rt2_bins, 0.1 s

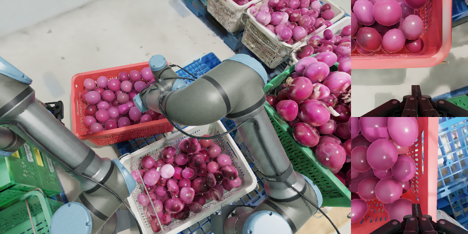R 625 43 336, 3 -14 -99, 25 -96 14, 0. L 435 586 341, 3 -8 -100, -97 -26 0, 0. Camera 44 -10 1396, 40 1 -92, 4 -100 1

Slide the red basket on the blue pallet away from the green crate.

0 128 128 126 128 128 128 254 128 127 126 128 128 128 255
